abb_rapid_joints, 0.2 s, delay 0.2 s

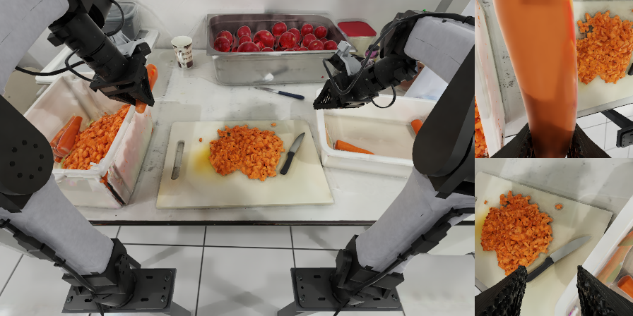R joints -14 100 86 -62 -34 -30, 382 -225 178, 34 49 -80, 42 -84 -34, 47. L joints 2 96 100 -84 18 5, 327 192 229, 16 -29 -94, -10 -95 28, 25. Camera -82 -2 562, 61 -1 -79, -1 -100 1
T_ROB_R: MoveAbsJ [-13.8,99.6,86.2,-62.1,-34.1,-30.5], vmax, fine, tool0;
T_ROB_R: g_MoveTo 47.1;
T_ROB_L: MoveAbsJ [1.8,96.2,100.0,-84.4,17.6,4.7], vmax, fine, tool0;
T_ROB_L: g_MoveTo 24.6;

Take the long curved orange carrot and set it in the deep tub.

T_ROB_R: MoveAbsJ [-18.3,110.1,95.4,-73.4,-27.8,-60.9], vmax, fine, tool0;
T_ROB_R: g_MoveTo 46.2;
T_ROB_L: MoveAbsJ [11.0,97.5,103.5,-88.4,8.5,14.1], vmax, fine, tool0;
T_ROB_L: g_MoveTo 0.0;
